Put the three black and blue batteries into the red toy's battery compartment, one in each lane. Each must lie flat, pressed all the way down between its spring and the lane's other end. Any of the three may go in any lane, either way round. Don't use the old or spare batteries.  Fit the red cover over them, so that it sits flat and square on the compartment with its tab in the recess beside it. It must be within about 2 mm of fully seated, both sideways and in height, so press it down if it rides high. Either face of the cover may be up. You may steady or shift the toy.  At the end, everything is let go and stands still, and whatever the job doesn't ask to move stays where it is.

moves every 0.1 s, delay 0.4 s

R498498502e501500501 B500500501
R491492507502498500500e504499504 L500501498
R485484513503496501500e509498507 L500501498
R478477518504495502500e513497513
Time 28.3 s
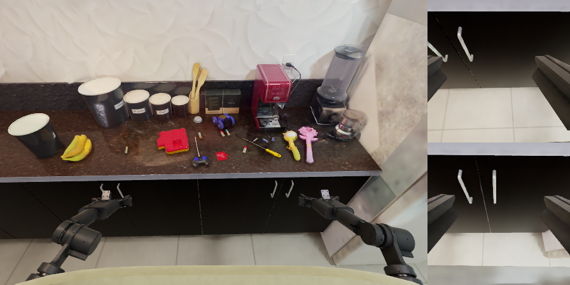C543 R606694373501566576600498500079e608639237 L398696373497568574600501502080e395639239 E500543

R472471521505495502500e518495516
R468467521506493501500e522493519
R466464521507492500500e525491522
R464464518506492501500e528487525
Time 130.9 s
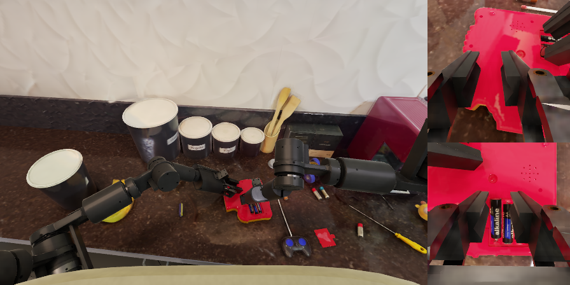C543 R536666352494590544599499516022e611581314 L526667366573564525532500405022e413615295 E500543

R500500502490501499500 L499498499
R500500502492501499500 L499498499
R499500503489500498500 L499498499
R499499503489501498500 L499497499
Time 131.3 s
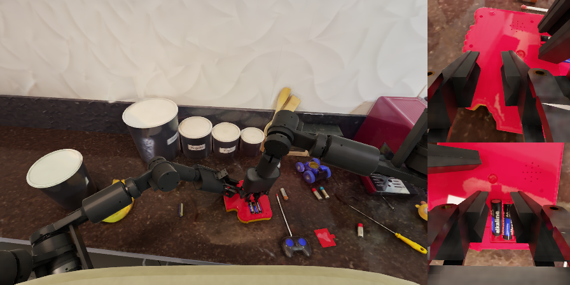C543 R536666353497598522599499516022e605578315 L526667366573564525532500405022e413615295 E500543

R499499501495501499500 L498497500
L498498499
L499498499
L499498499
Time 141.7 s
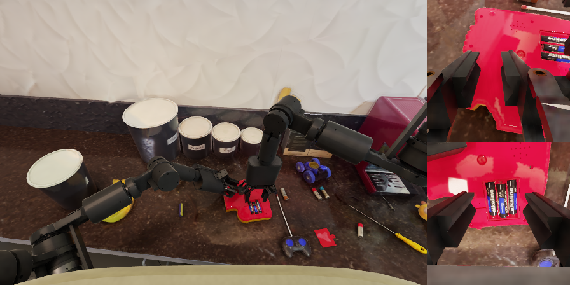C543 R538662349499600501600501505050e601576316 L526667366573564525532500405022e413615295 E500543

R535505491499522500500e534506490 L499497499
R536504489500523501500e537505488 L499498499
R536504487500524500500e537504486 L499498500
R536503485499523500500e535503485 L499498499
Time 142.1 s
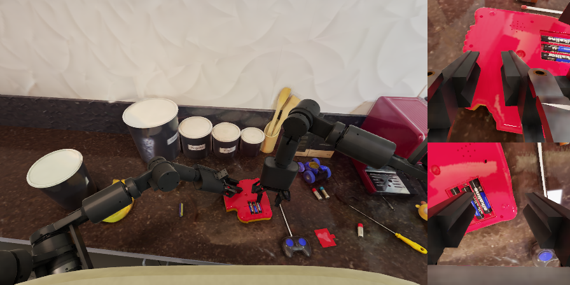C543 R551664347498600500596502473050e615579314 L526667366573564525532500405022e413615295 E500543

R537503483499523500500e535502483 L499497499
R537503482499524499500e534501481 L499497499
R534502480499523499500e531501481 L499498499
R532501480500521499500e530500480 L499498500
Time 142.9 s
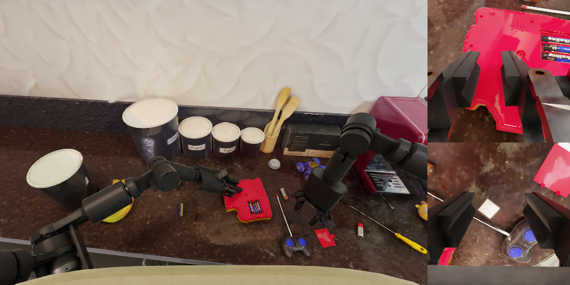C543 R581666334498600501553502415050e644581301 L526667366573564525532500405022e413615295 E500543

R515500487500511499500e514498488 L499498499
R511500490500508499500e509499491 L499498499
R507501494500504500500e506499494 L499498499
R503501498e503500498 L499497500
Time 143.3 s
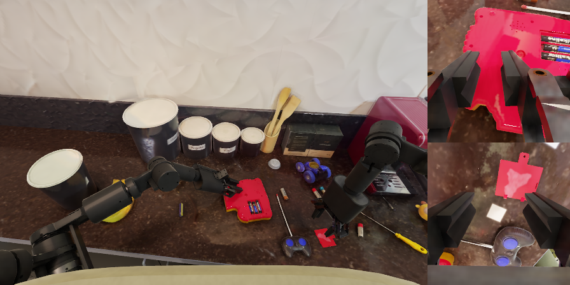C543 R591666327499600500532500405050e653580294 L526667366573564525532500405022e413615295 E500543

L499497499
L499498499
L499498500
L499498499
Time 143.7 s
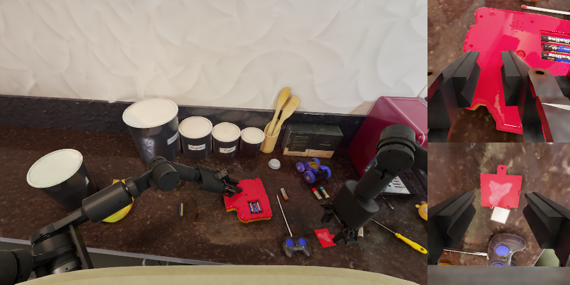C543 R596665323500600500520500402050e658579290 L526667366573564525532500405022e413615295 E500543

L498498499
L498498499
L499498499
L499497500
L499497499
L499498499
L499498500
L499498499
L499498499
R500505500 L499497500
R499509501 L499496499
R499509500500501500500 L498497499
R500508500 L498497500
R500508500 L499497500
R500507500 L499497499
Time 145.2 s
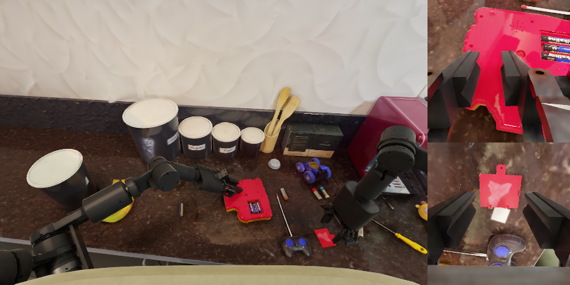C543 R596666323500600500519500402050e658579290 L526667366573564525532500405022e413615295 E500543

R500506499 L499496499
R500506499500501500500 L499497500
R500506500e500496502 L499497500
R500505500e500495503 L499497499
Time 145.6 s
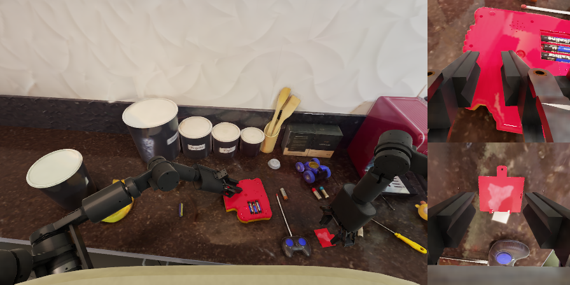C543 R596669323500600500518500402050e658580289 L525667366573564525532500405022e413615295 E500543

R500504500 L500499500
R500504500
R500505500
R500505500500501500500
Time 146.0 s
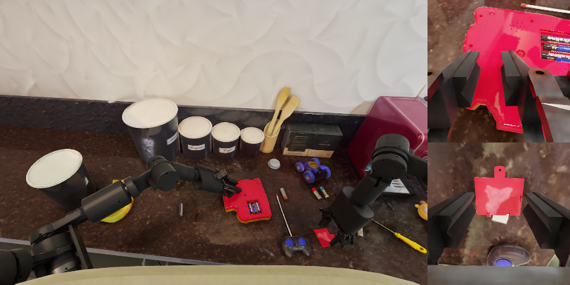C543 R596672323500600500518500402050e658580289 L525667366572565524532500405022e412615295 E500543

R500505500
R500505500
R499505499
R500504499
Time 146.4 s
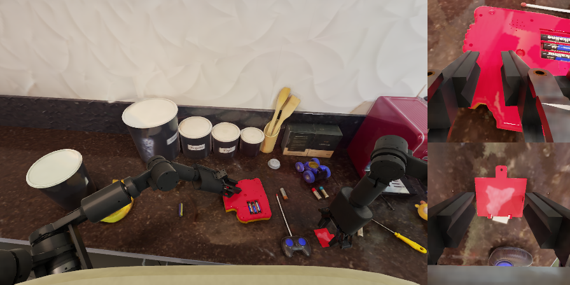C543 R596673323500600501517501401050e657580290 L525667366572565524532500405022e412615295 E500543

R500504500
R500503500
Re499496503
Re499496503
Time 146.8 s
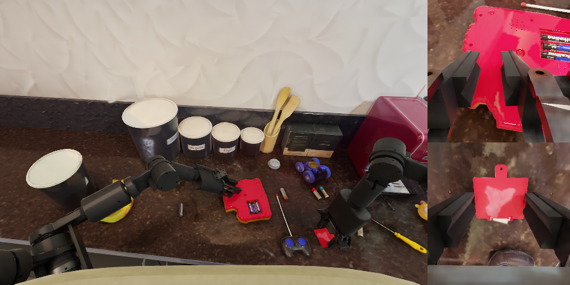C543 R596675323500600501517501401050e657581289 L525667366572565524532500405022e412615295 E500543

hold
hold
hold
R500503500
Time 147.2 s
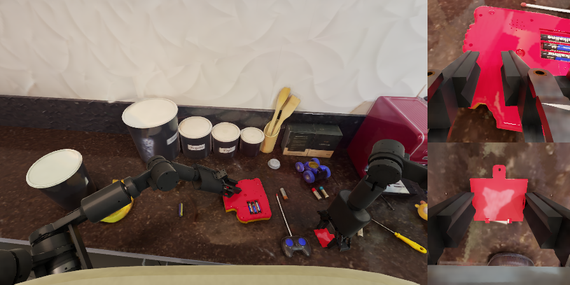C543 R596676323500600500517500401050e657581290 L525667366572565524532500405022e412615295 E500543

R500505500
R499504500
R499502500
hold
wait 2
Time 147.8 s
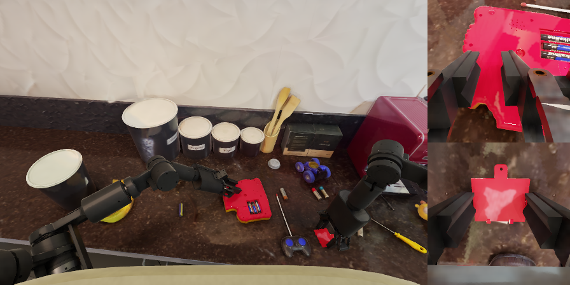C543 R596677323500600501516501401050e657581290 L525667366572565524532500405022e412615295 E500543

R500501500500500500494
R500501500500500500494
R500501500500500500495
hold
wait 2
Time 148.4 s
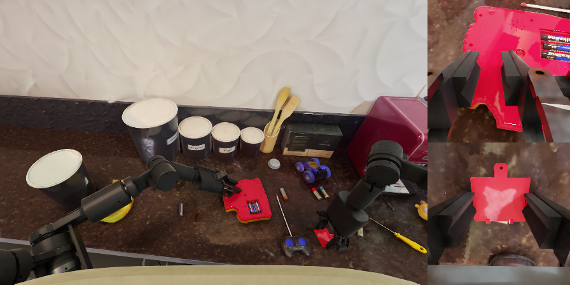C543 R596677323500600500517500401046e657581290 L525667366572565524532500405022e412615295 E500543

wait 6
R500500500500500500494
R500500500500500500494
R500501500500499500495
hold
hold
hold
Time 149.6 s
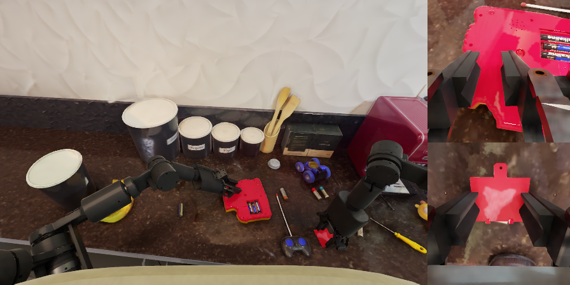C543 R596677323500600500517500401043e657581290 L525667366572565524532500405022e412615295 E500543

R500500500500500500507
hold
R501495500
R501489500
R500487501
R500486501
R501486500
R501490501
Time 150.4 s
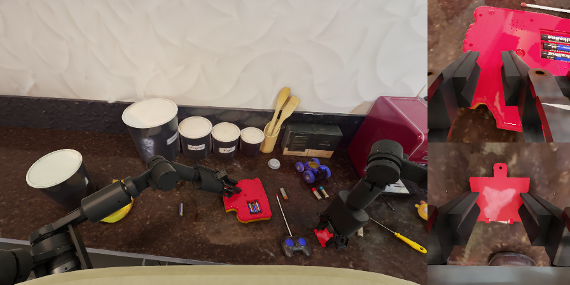C543 R595676323500600500517500401041e657580290 L525667366572565524532500405022e412615295 E500543

R500490500
R500488500
R500487500
R500486500e502487502
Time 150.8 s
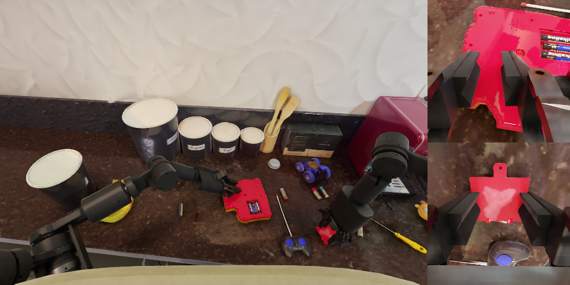C543 R595670323500600500518500402041e658578291 L525667366572565524532500405022e412615295 E500543

R500486500e502486503
R500492500
hold
hold
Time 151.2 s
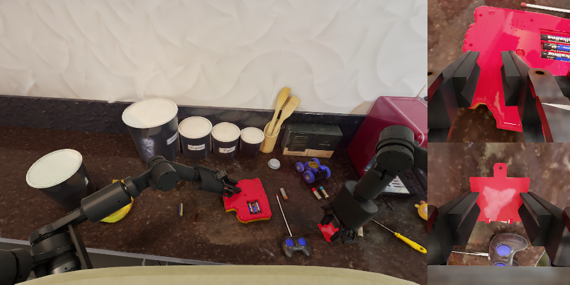C543 R595665323500600500518500402041e658575291 L525667366572565524532500405022e412615295 E500543

hold
hold
Re500501500
R499501501500499500500e500501500
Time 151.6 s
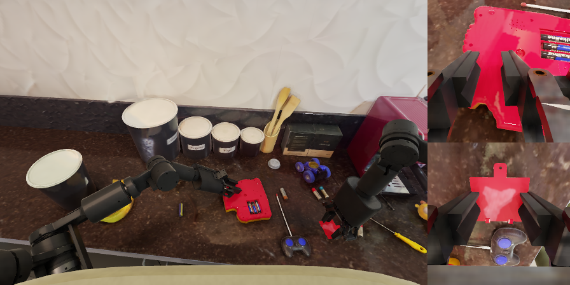C543 R595662323500600501518501402041e658572292 L525667366572565524532500405022e412615295 E500543

R498501502500497500500e498501502
R497501503500494500500e498501502
R496501504500493500500e497501503
R495501504500491500500e496502504
R494502505500489500500e495502504
R493502506500488501500e494502505
R491501507501487501500e494502506
R491501507501486500500e492502507
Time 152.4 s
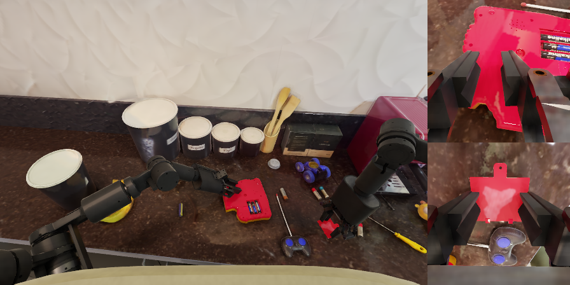C543 R594662324500600501524501403041e657572293 L525667366572565524532500405022e412615295 E500543

R490501507500483500500e490502508
R489502508500482500500e490502508
R488502508500482500500e490502509
R488502508500481500500e489502508
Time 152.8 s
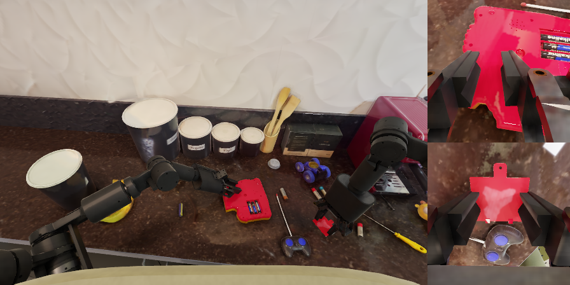C543 R591662327499600501545501411041e654573295 L525667366572565524532500405022e412615295 E500543

R487501509500480501500e489502508
R487501509500479501500e489502508
R486502508501479500500e487502509
R485502508501478500500e486502509
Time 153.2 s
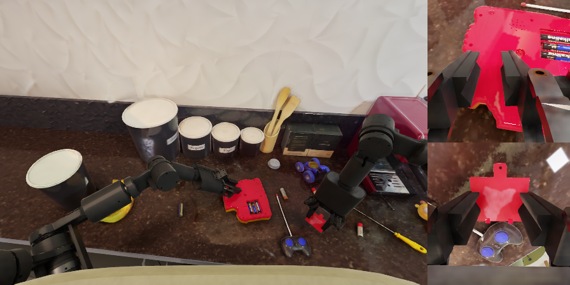C543 R586663330499600501568501427041e650573299 L525667366572565524532500405022e412615295 E500543

R485501509500477500500e486502509
R485501509500476500500e485502509
R484501508501476500500e486501508
R484501508501476500500e485501508
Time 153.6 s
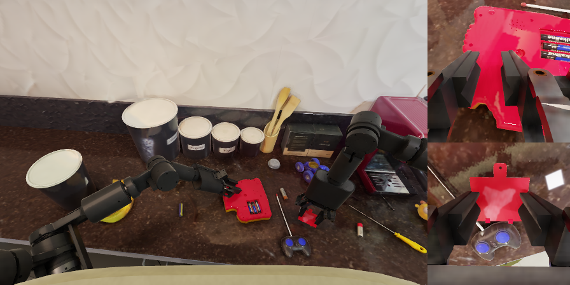C543 R581663334499600500588501453040e645574303 L525667366572565524532500405022e412615295 E500543

R484501508500476500500e485501508
R483501507500476500500e484501508
R483501506500475500500e484501507
R483501506500475500500e485501507
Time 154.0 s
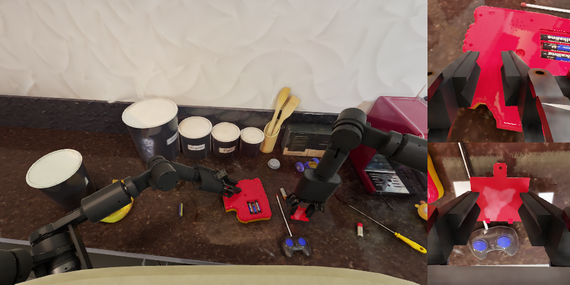C543 R574664337498600501599502489040e638574307 L525667366572565524532500405022e412615295 E500543

R483501507501476501500e485500506
R483501506501476500500e485500506
R484501505500476500500e483500506
R484500505500476500500e484500505
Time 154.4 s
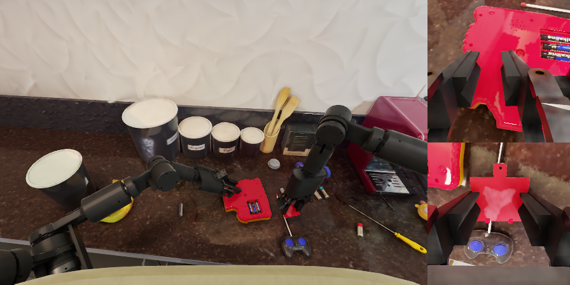C543 R568664340498600500597502523040e632575310 L525667366572565524532500405022e412615295 E500543

R483500505501477500500e484500505
R484500504501478500500e484500505
R485501503500478500500e484500504
R485500503500478500500e484499504
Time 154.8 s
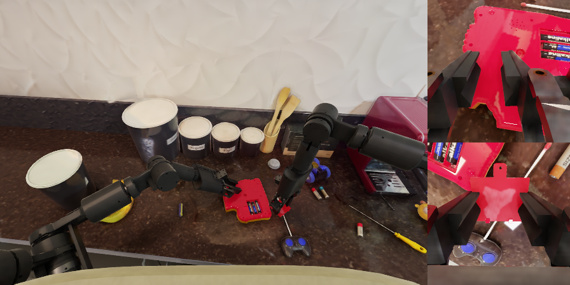C543 R560664343498600500579501562040e624574312 L525667366572565524532500405021e412615295 E500543

R486500503500479500500e485499503
R486500503501481500500e485500503
R487500502501482499500e486500503
R488500502500482499500e486499502
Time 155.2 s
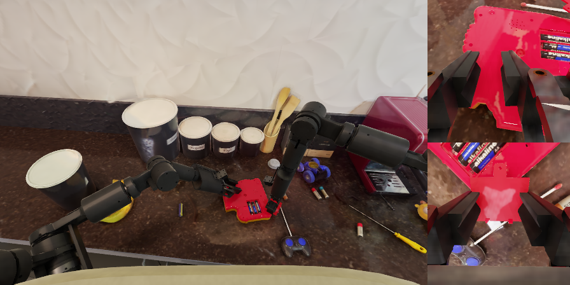C543 R553664344499600500552501585040e617574314 L525667366572565524532500405021e412615295 E500543

R489500502500483500500e488499502
R490500501500485500500e490500501
R490501501500486500500e490500501
R491500501500488500500e491500501
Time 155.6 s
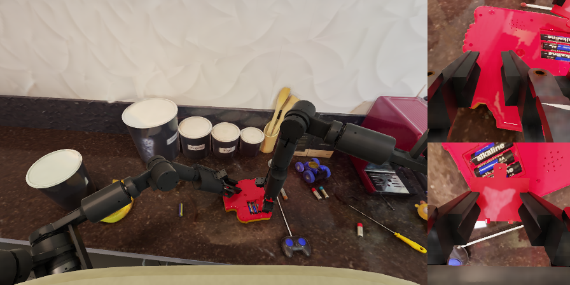C543 R547664346499600500524500597040e611574316 L525667366572565524532500405021e412615295 E500543

R492500500500489500500e492500501
R493500500500490500500e493500501
R495500501500492500500e494500501
R496500501500494500500e495500500
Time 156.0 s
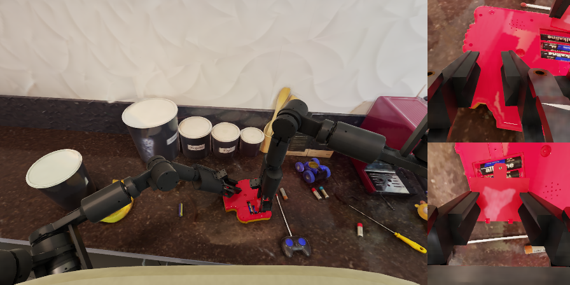C543 R544664346500600500501500600040e607573316 L525667366572565524532500405021e412615295 E500543

R497501500500496500500e496500500
R498501500e497500500
Re499501500
hold
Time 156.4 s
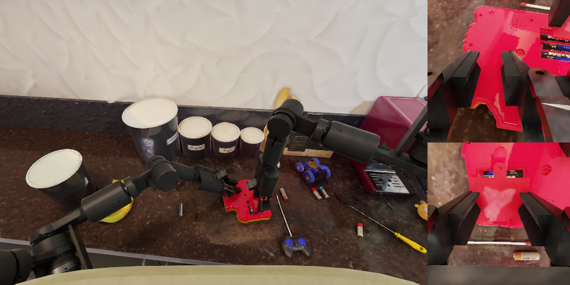C543 R541663346500600500487500599040e604573316 L525667366572565524532500405021e412615295 E500543

hold
hold
hold
R499503500
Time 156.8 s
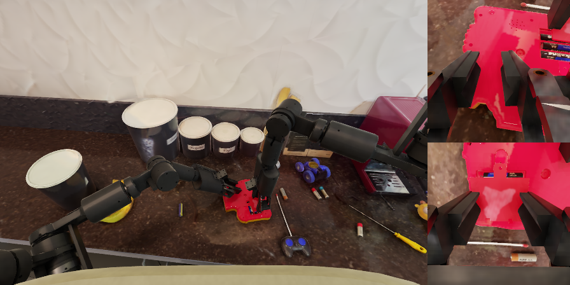C543 R541663347500600500485500599040e604573316 L525667366572565524532500405021e412615295 E500543

R499504500
R499505500
R499505500500499500500
R499505499
R499505500
R499505500
R499505500
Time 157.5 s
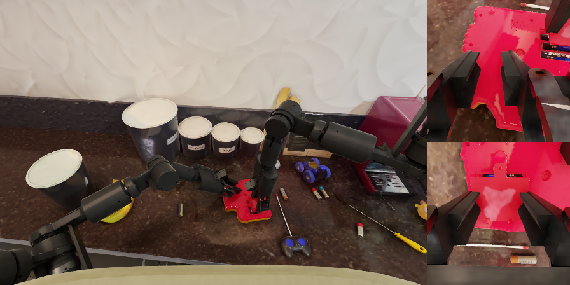C543 R540665347500600500484500599040e603573316 L525667366572565524532500405021e412615295 E500543

R499505500
R499505500
R499505500
R499504500500499499500
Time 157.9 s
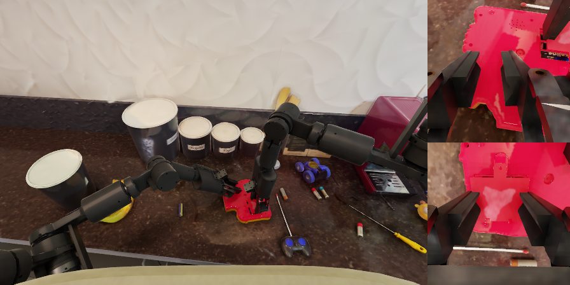C543 R539666347500600500484500599040e602574316 L525667366572565524532500405021e412615295 E500543

R500502500
hold
hold
hold
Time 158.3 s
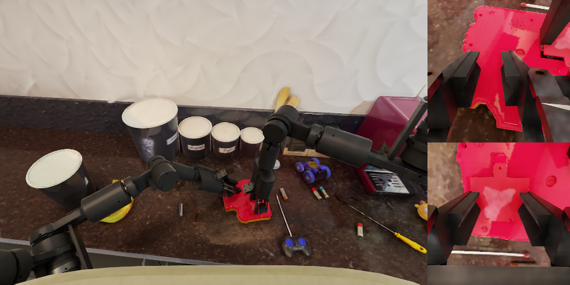C543 R539668347500600500484500599040e602575316 L525667366572565524532500405021e412615295 E500543

R501502501
R502503501
R503504501
R503504501500501500500
hold
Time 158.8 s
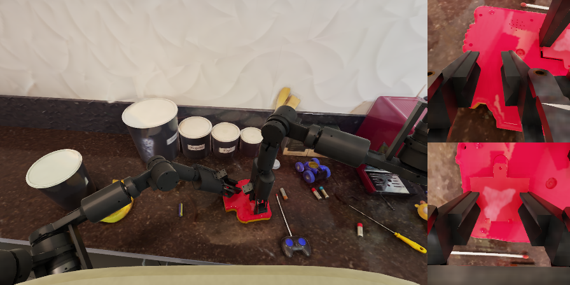C543 R539668347500600500483500599040e601575316 L525667366572565524532500405021e412615295 E500543

hold
hold
hold
R500501500500500500514
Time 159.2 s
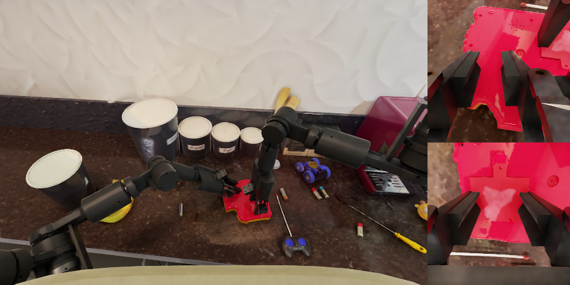C543 R539669347500600500483500599040e601576316 L525667366572565524532500405021e412615295 E500543

R500500500500500500512
R500500500500500500509
hold
hold
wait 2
